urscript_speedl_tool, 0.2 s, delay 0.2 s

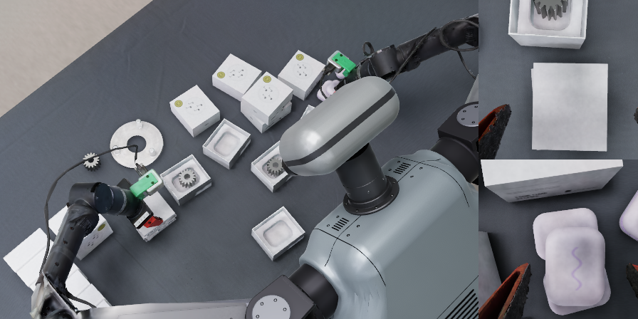R 268 1338 840, -29 91 30, 70 -1 71, 68. L -216 1298 495, 34 90 26, 63 -1 -78, 91. Camera 1390, 0 90 43, 100 0 0

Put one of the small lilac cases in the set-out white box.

speedl(in_tool([-0.004, 0.000, 0.015, 0.00, 0.00, 0.00]), a=5) # right
rq_move(68) # right
speedl(in_tool([0.000, 0.000, 0.000, 0.00, 0.00, 0.00]), a=5) # left
rq_move(1) # left
